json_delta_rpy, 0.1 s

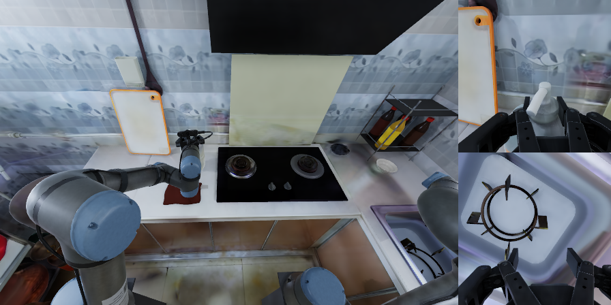R 193 -1046 255, 0 0 -100, 86 51 0, 71. L 637 98 466, 95 16 -26, 17 -99 0, 39. Camera -71 -68 1054, 70 -4 -71, -4 -100 2

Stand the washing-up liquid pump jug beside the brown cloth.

{"left": {"position": {"x": -2.4, "y": -0.9, "z": 0.2}, "rotation": {"roll": 0.0, "pitch": 0.0, "yaw": -0.4}, "grip": 0.00}}
